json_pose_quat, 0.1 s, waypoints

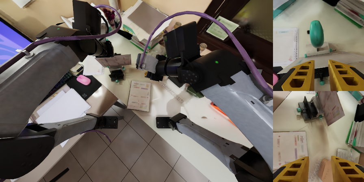R 264 -54 231, 45 47 -76, 89 -22 40, 31. L 384 158 226, 65 2 -76, 2 -100 0, 19. Camera 51 -2 561, 29 0 -96, 0 -100 0
{"right": {"position": [0.264, -0.054, 0.231], "rotation": [0.028, -0.699, -0.625, -0.347], "gripper": 0.031}, "left": {"position": [0.384, 0.158, 0.226], "rotation": [0.005, -0.938, -0.009, -0.348], "gripper": 0.019}}

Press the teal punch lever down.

{"right": {"rotation": [0.031, -0.696, -0.627, -0.348], "gripper": 0.030}, "left": {"position": [0.387, 0.158, 0.230], "rotation": [0.002, -0.933, -0.014, -0.359], "gripper": 0.018}}
